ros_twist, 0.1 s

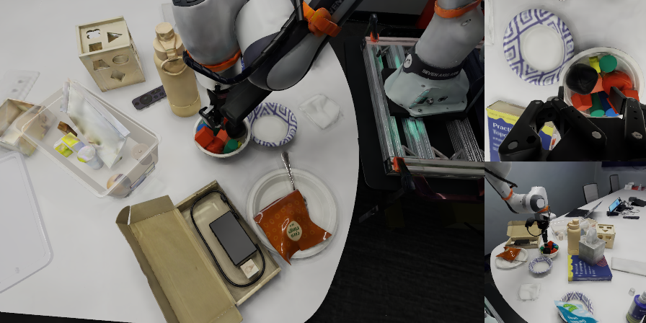R 498 178 116, -10 -12 -99, 64 75 -15, 68. Camera 440 581 666, 4 -45 -89, -100 -8 0

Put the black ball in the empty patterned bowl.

twist: {linear: {x: -0.007, y: -0.011, z: -0.068}, angular: {x: 0.00, y: 0.00, z: 0.00}}
gripper: {position: 0.069}
